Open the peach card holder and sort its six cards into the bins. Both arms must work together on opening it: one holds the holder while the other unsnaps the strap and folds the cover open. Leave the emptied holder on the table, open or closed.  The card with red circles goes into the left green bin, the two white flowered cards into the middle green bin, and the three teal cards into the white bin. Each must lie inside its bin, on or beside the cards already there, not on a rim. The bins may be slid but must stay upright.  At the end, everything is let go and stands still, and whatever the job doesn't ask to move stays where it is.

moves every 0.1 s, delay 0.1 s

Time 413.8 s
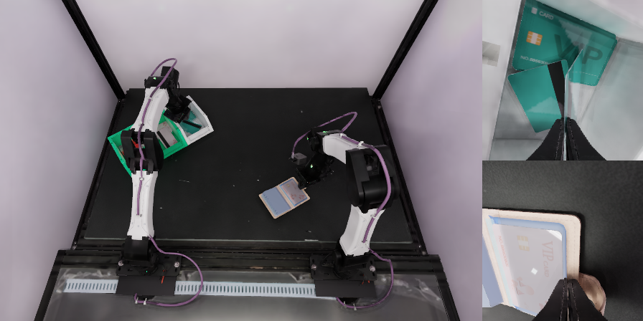C559 R549735361472594483583533545000 L442723434519595524554469578001

R501504495 L500497499
R502504495
R502504495 L500503499
R501504495 L499504499
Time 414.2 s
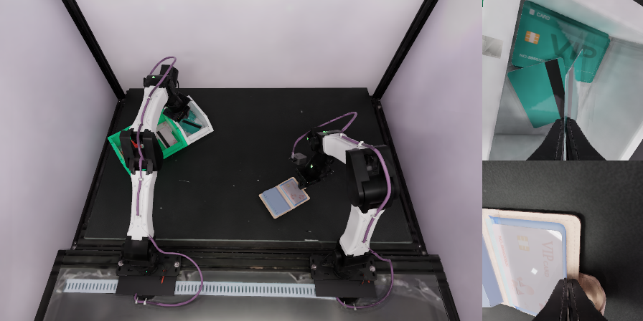C559 R549735361472594483583533545000 L442721433519595525554468578001

R501504495 L499504499
R501504495 L500504499
R502504495 L500503499
R501504495
R501504495
R501504495 L500499502
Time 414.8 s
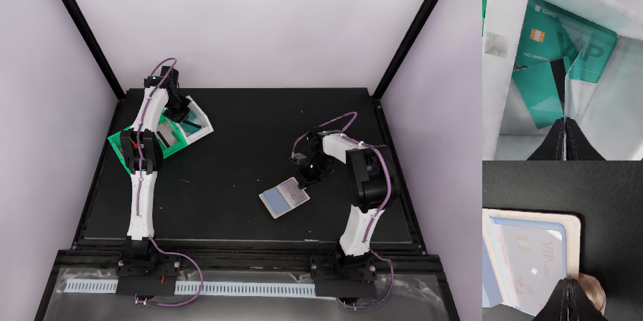C559 R549735361472594483583533545000 L442722433519595524554470578001

R502504495 L500498502
R502504495 L500498502
R501504495 L500498502501500500515
R501504495 L500498502501500500515
R501504495 L500498502501500500511
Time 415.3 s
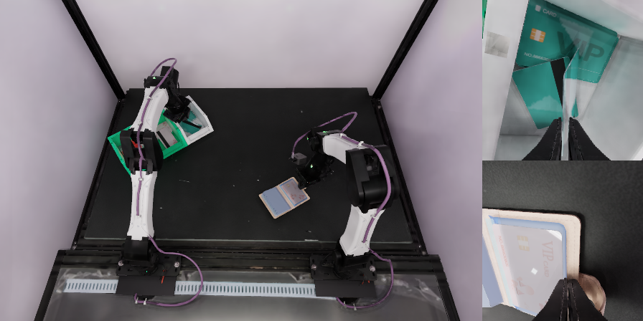C559 R549735361472594483583533545000 L442722433519595524554470578014

R502504495 L500498502
R501504495 L500498502
R501504495 L500498502
R501504495 L499483501505500497500
R502504495 L498468501509500494500
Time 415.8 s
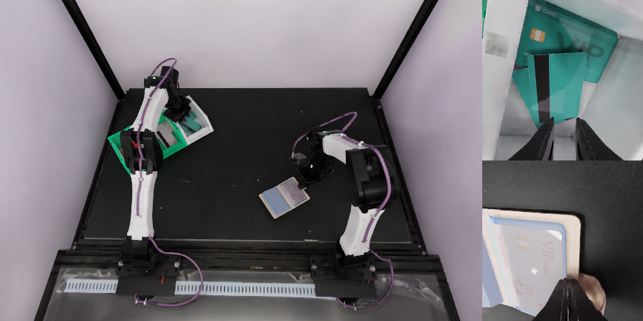C559 R549735361472594483583533545000 L442722433519595524554469578015

R502504495 L498469500509500494500
R501504495 L501459500512501492500
R501504495 L501459500513500491500
R501504495 L500475497508500492500
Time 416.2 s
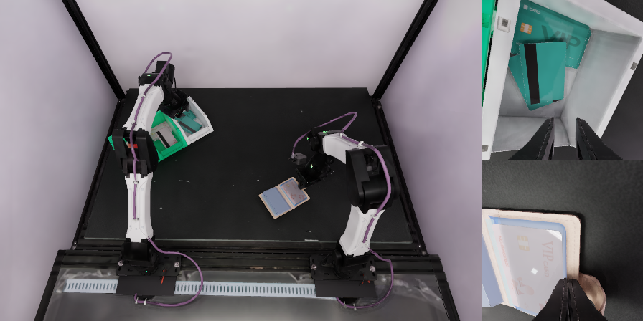C559 R549735361472594483583533545000 L443710431524591533553459574015

R502504495 L510482490508502492500
R501504495 L520489483508504491500
R501504495 L524497478506505492500
R501504495 L528493479508506492500
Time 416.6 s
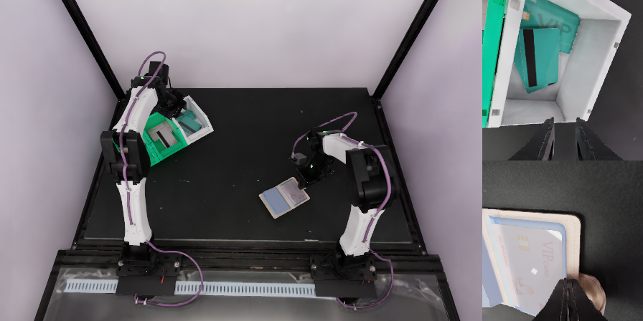C559 R549735361472594483583533545000 L444706424529588537551453572015

R502504495 L536490481510507492500
R502504495 L541494475508508492500
R501504495 L533497482506506493500
R501504495 L532496483506506494500
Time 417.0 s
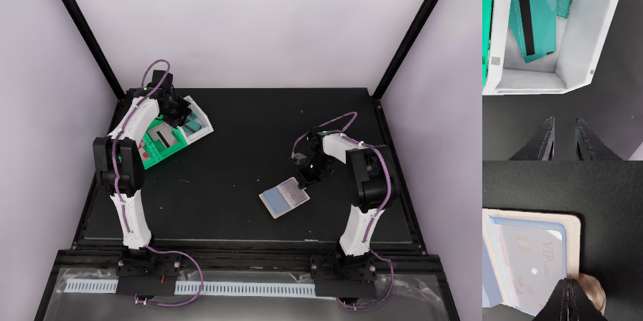C559 R549735361472594483583533545000 L453702416536584541553446565015

R501504495 L531498480506505494500
R502504495 L535501471505506494500
R501504495 L531500477504505494500
R501504495 L531496480505506493500
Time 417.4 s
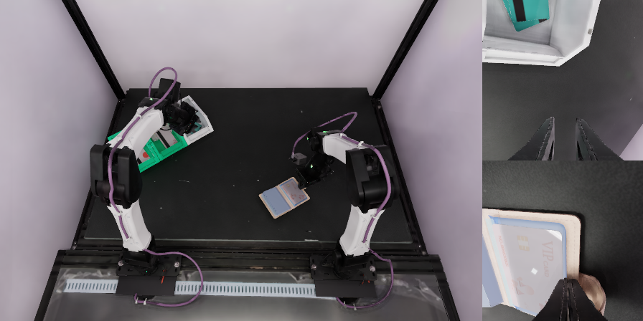C559 R549735361472594483583533545000 L461701407540581543554441560015

R501504495 L531498480505505493500
R502504495 L534503471504506494500
R502504495 L530503476503506495500
R501504495 L531499477504506494500
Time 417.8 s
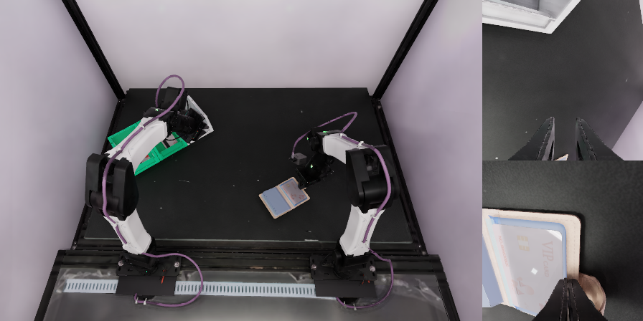C559 R549735361472594483583533545000 L469700399546577544554437555015

R501504495 L530499478505505494500
R501504495 L534502471504506494500
R502504495 L529503476503505495500
R501504495 L528501478504505495500
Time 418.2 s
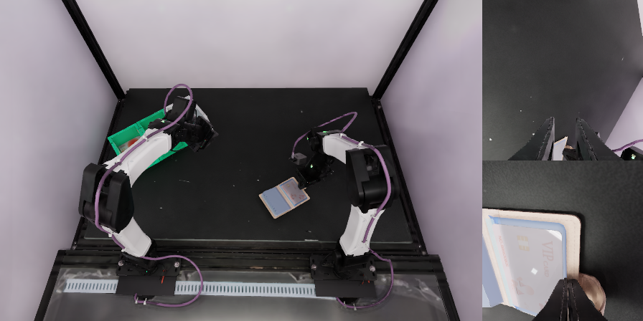C559 R549735361472594483583533545000 L478698390552573544554432549015

R501504495 L527504478504504494500
R501504495 L532507471505506494500
R502504495 L527506478504505496500
R502504495 L526506480504503496500
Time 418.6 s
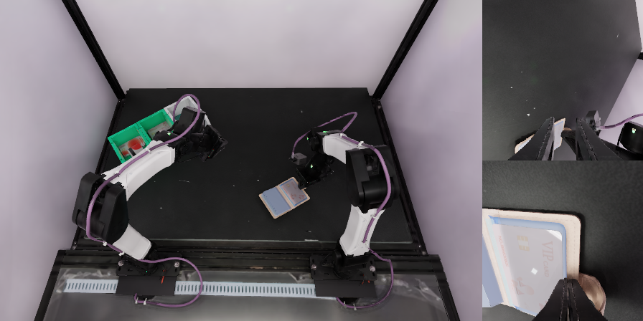C559 R549735361472594483583533545000 L486698381559569543554428543015

R502504495 L526507481504501496500
R501504495 L529512474504502496500
R501504495 L532514471503502495500
R501504495 L531514473504501495500
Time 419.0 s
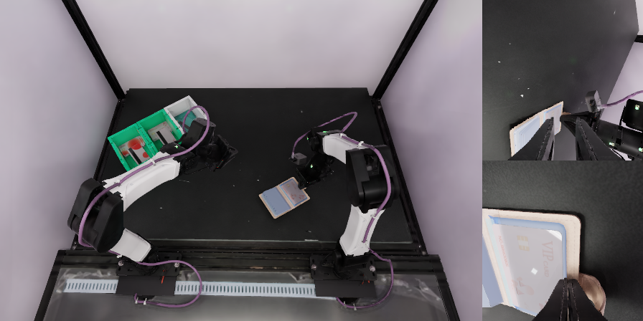C559 R549735361472594483583533545000 L494699372563566542553425539015

R501504495 L530514476504500495500
R501504495 L530515476505500495500
R501504495 L531514476505501494500
R502504495 L529514477505500494500
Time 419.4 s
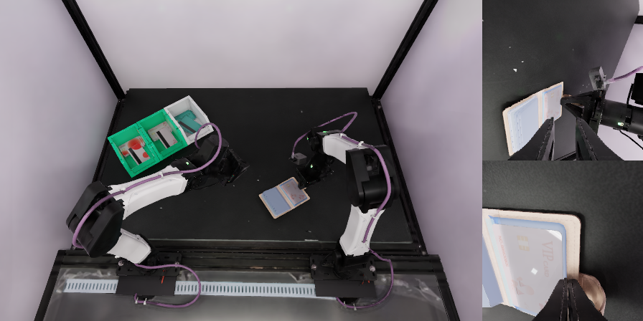C559 R549735361472594483583533545000 L503703362567562541551422535015

R502504495 L530513476506500493500
R502504495 L531514476506500493500
R501504495 L530516477505500494500
R501504497 L530520479505500494500
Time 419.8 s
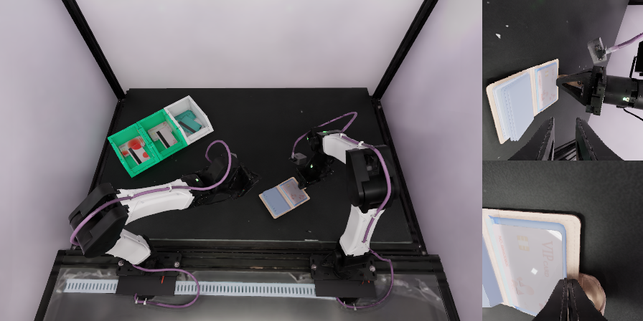C559 R549735361472594483583533545000 L513704352573555540547417529015

R501505500 L530526480504500494500
R498504498 L527535486503500497500
R495505497499498499500 L525538493502499498500
R492505496499497499500 L522538504502497499500
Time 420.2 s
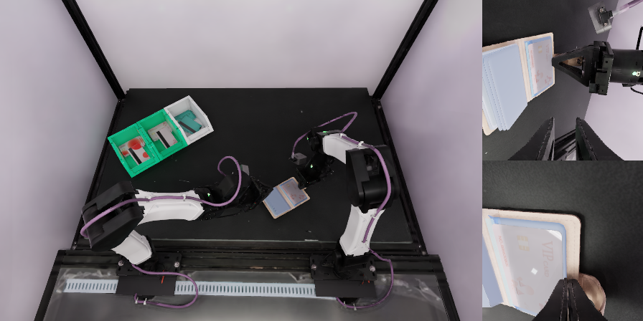C559 R549735361472594483583533545000 L522711345576552539545414526015

R489505495499496499500 L519538509502497499500
R487504493498495499500 L518537512502497499500
R485504492498494499500 L519531512502498498500
R484504492498494500500 L518521511503499497500
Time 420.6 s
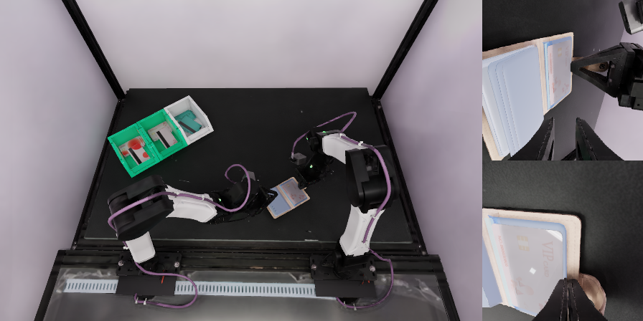C559 R549735361474595483583531547000 L525723347574554540547416527015

R481504491497494501500 L517515510503499496500
R478505490497493502500 L514513509503499497500
R478505490497494503500 L511513507502499498500
R479505490497495503500 L509515506
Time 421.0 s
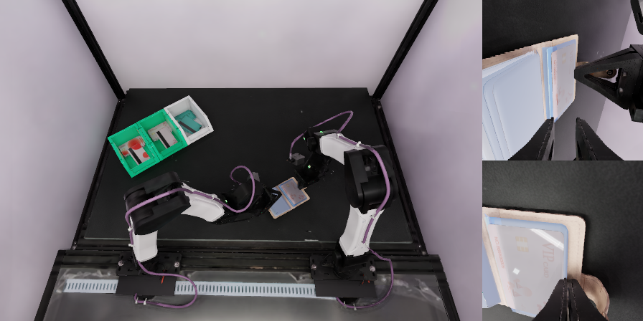C559 R547735360476596482582529550000 L529726349575551541544414526015

R483505492497496504500 L508515506
R486505493497498504500 L508516506
R487505494497498503500 L507517505
R487505494497498504500 L506517505
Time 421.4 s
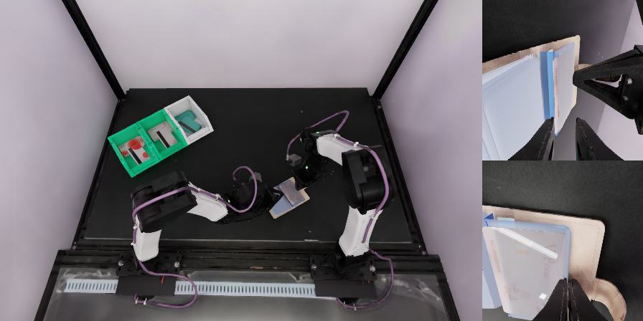C559 R546735360477596482581529551000 L531728349576551541544414526015

R487505494497498504500 L506517505
R487505494497498503500 L505514505
R487505494497498503500 L504512504
R487505494497498503500 L502510503
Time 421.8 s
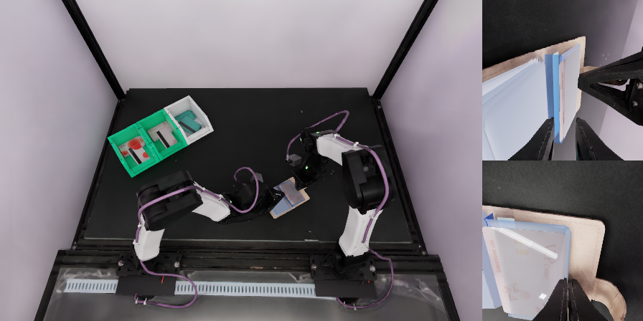C559 R546735360477596482581529551000 L532730350576551541544414526015

R488505494497498504500 L502510503
R488505494497498504500 L502510503
R488505494497498503500 L501510503
R488505494497498503500 L500506502
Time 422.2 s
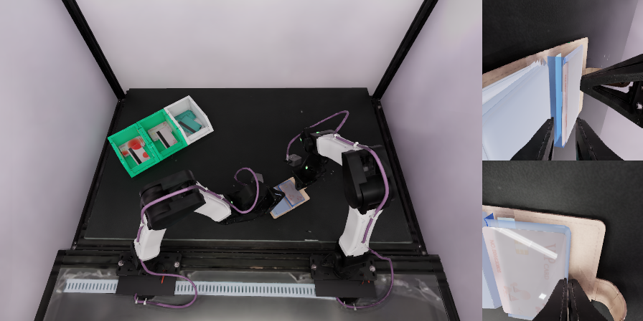C559 R546735360477596482581529551000 L532732350576550541543414526015

R488505494497498503500 L500503501
R488505494497498504500 L499502500
R488505494497498504500 L499502500
R488505494497498503500 L499502499
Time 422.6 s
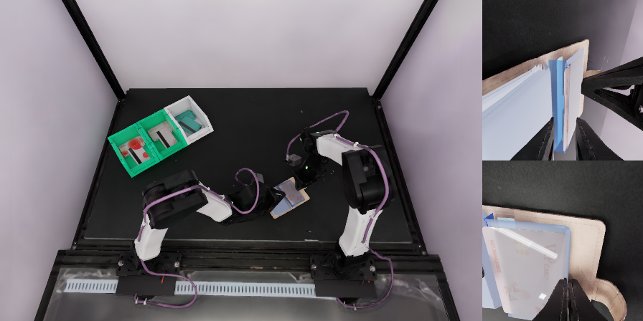C559 R546735360477596482581530551000 L533732351576550542543413526015

R488505494497498503500 L499502499
R488505494497498504500 L499502499
R488505494497498503500 L499502499
R488505494497498503500 L499502499
R488505494497498504500 L499502499
R488505494497498503500 L499502499
R492504496497498503500 L499504499
R496504497497498503500 L500505499
R497504498497498504500 L500506500
R497504498497498503500 L501507500
R496504499497499503500 L500509500
R496504499 L501509500
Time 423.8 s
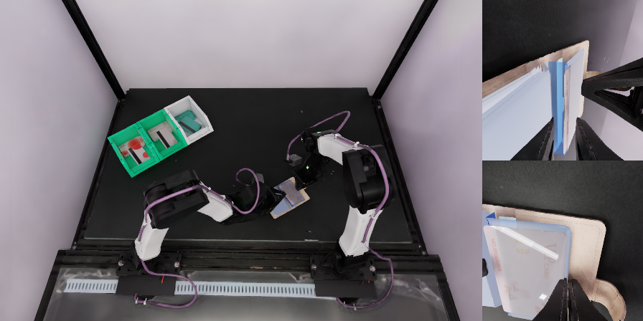C559 R546735360475595481580531552000 L533732351576549542542413525015

R496504499 L501509500
R496504499 L502508501
R496504499 L502507501
R496504499 L501506501
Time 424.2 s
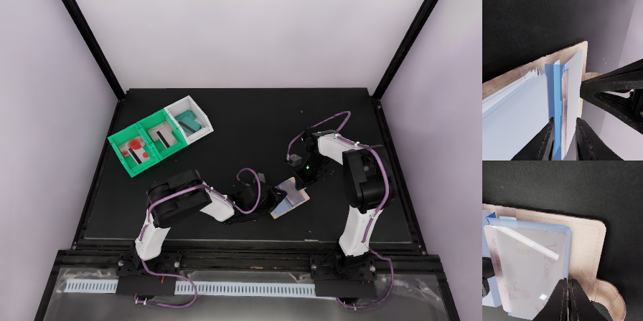C559 R546735360474595481580532552000 L535733352576548543542413525015

R496504499 L501505501
R496504499 L500505500
R496504499 L499505500
R496504499 L498505499
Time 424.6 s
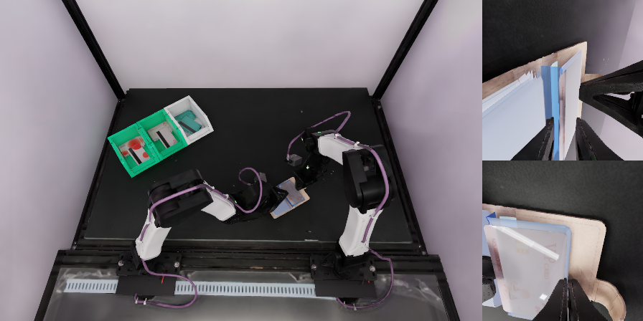C559 R546735360474595481580532552000 L535733352576549543542413525015

R496504499 L498505499
R496504499 L498505499
R496504499 L498505499
R496504499 L498505499
R496504499 L498505499
R496504499 L498504499
R496504499 L498504499
R496504499 L498504499
R496504499 L498504499
R496504499 L498504499
R496504499 L498504499
R496504499 L499504499
R496504499 L499503499
R496504499 L499503499
R496504499 L499503499
R496504499 L498503499
R496504499 L499503499
R498505500 L500502499500501501495
R501507500 L502501500500501501495
R503509501 L502500500500501500495
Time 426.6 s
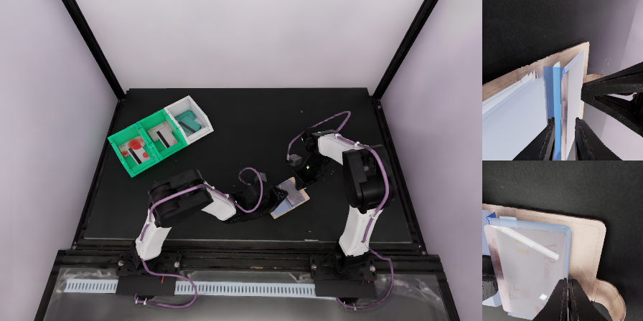C559 R546735360474595481579533552000 L535734352575550542543413525011

R505511501 L503499500500501500495
R504511501 L500497499501501498495
R504510500498499498500 L499494498502501496495
R504510499498499497500 L496493496503501494500
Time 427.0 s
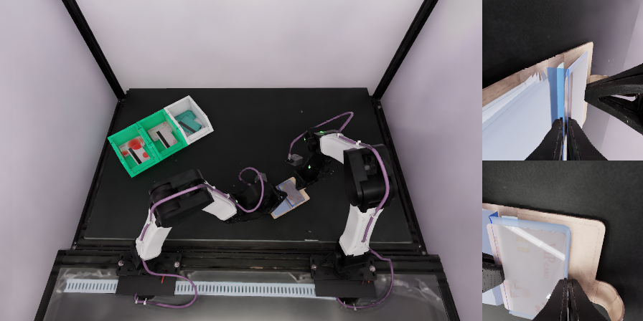C559 R546735360470593480578536551000 L536734352575551542544414526001

R504510499498499496500 L494492495504501492500
R504510499498499496500 L491491494505501490500
R504510500498499496500 L490490493506501489500
R504510500498499496500 L488490492506501488507
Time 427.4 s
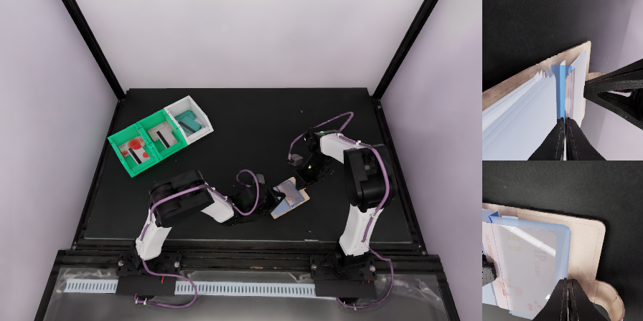C559 R546735360470593480578536551000 L533734351578545543539411523001

R504510500498499496500 L488489491506500488500
R504510500499499496500 L487489491506500489500
R504510500499499496500 L486489490505501490500
R504510500498499496500 L485489489505501492500
